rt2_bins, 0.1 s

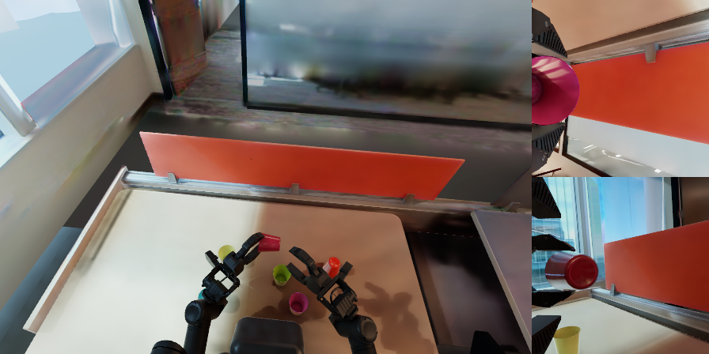R 437 -58 276, 64 77 -6, -9 0 -100, 106. L 491 43 263, 78 -62 -8, 8 -2 100, 76. Camera -43 2 1241, 66 4 -75, 9 -100 3

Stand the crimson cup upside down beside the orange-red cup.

0 128 128 128 128 128 128 3 128 128 128 129 128 128 108
